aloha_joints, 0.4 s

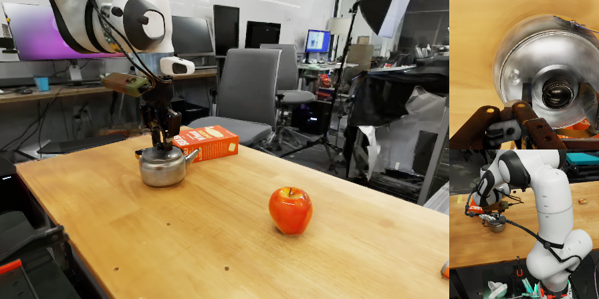R joints 23 19 2 -130 -3 152 25, 490 231 95, 2 -1 -100, -3 100 -1, 41. Camera 140 -332 338, 66 66 -36, 71 -71 2
[0.409, 0.337, 0.032, -2.277, -0.047, 2.648, 0.445, 0.49]

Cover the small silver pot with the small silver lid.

[0.406, 0.195, 0.037, -2.274, -0.031, 2.508, 0.433, 1.00]
